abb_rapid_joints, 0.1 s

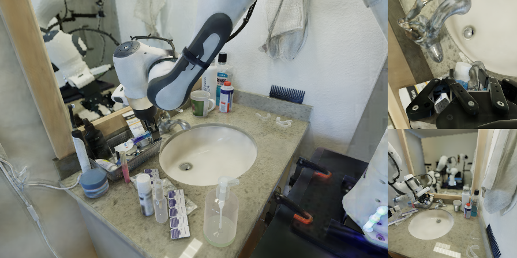R joints 10 38 7 -101 -40 139 -22, 665 134 74, 19 -31 -93, -89 35 -30, 54. Camera 110 572 500, 55 -67 -51, -77 -64 0
MoveAbsJ [10.0,38.4,6.8,-101.4,-39.7,139.4,-21.8], vmax, fine, tool0;
g_MoveTo 54.5;

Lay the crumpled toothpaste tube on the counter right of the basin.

MoveAbsJ [10.7,40.7,6.2,-98.7,-40.8,139.2,-21.3], vmax, fine, tool0;
g_MoveTo 53.8;
